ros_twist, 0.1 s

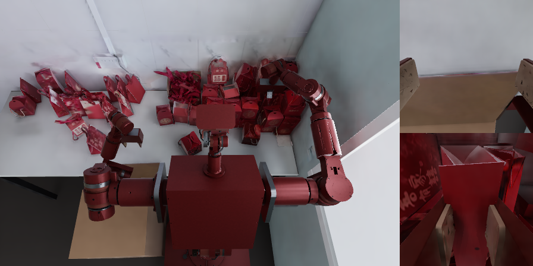R 626 -340 168, 13 -2 -99, 5 100 -1, 17. L 338 400 127, 0 -1 -100, -3 -100 1, 74. Camera -196 43 1245, 47 0 -88, -1 -100 0

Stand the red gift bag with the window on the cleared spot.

right_twist: {linear: {x: -0.012, y: 0.005, z: 0.100}, angular: {x: -0.02, y: 0.06, z: -0.01}}
right_gripper: {position: 0.000}
left_twist: {linear: {x: 0.000, y: 0.000, z: 0.000}, angular: {x: 0.00, y: 0.00, z: 0.00}}
left_gripper: {position: 0.074}
